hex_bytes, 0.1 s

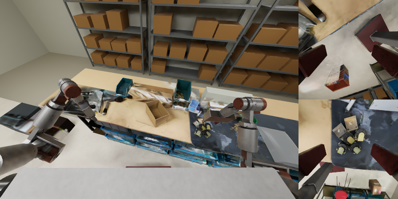R 454 669 377, 2 98 21, 99 0 -10, 84. L -411 631 401, 4 100 -1, 72 -3 -69, 84. Base. Camera 830, 0 74 67, 100 -1 0

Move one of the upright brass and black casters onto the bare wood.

84E8238587F97C5839000800800800800800800000800800800
